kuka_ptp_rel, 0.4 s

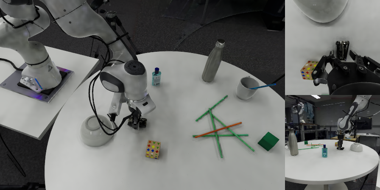R joints -17 30 8 -123 -6 153 -17, 564 -87 19, 1 0 -100, -21 98 0, 66. Camera 753 -544 800, -22 61 -76, 94 34 0

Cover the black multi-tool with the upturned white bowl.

PTP_REL {A1 -1.33, A2 -5.63, A3 0.66, A4 -2.66, A5 1.45, A6 -2.93, A7 -0.06}
GRIP(66.3)
